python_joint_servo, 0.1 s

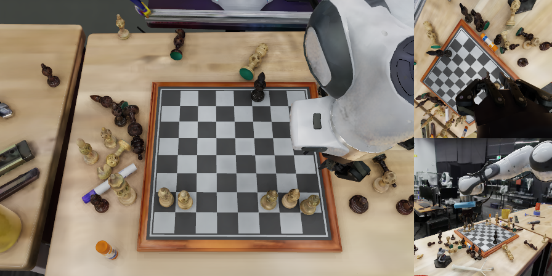R joints -23 27 36 -97 -13 108 65, 601 90 102, -20 0 -98, 72 68 -15, 31. Camera 862 -104 693, -45 0 -89, 0 100 -1
arm.servo_j([-0.394, 0.467, 0.625, -1.693, -0.234, 1.890, 1.127])
arm.gripper.move(0.031)

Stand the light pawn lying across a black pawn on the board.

arm.servo_j([-0.401, 0.567, 0.667, -1.583, -0.121, 1.791, 1.043])
